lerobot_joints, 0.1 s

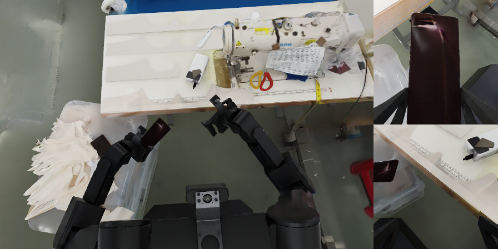R joints -26 22 30 -108 -38 4 71, 447 -69 106, 51 51 -70, 70 -72 -1, 99. L joints 5 -39 -17 106 42 -19 -58, 380 206 6, 46 -45 -77, -68 -73 2, 65. Camera 8 39 1108, 37 -1 -93, -6 -100 -2
{"right_j1.pos": -25.6, "right_j2.pos": 22.0, "right_j3.pos": 30.3, "right_j4.pos": -108.4, "right_j5.pos": -37.9, "right_j6.pos": 4.4, "right_j7.pos": 71.4, "right_grip.pos": 99, "left_j1.pos": 4.9, "left_j2.pos": -38.5, "left_j3.pos": -17.5, "left_j4.pos": 106.1, "left_j5.pos": 42.1, "left_j6.pos": -18.9, "left_j7.pos": -57.9, "left_grip.pos": 65}

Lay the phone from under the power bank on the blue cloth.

{"right_j1.pos": -23.4, "right_j2.pos": 24.0, "right_j3.pos": 29.9, "right_j4.pos": -112.4, "right_j5.pos": -38.6, "right_j6.pos": 4.8, "right_j7.pos": 72.0, "right_grip.pos": 100, "left_j1.pos": 10.7, "left_j2.pos": -40.1, "left_j3.pos": -20.2, "left_j4.pos": 103.6, "left_j5.pos": 45.7, "left_j6.pos": -27.8, "left_j7.pos": -59.2, "left_grip.pos": 46}
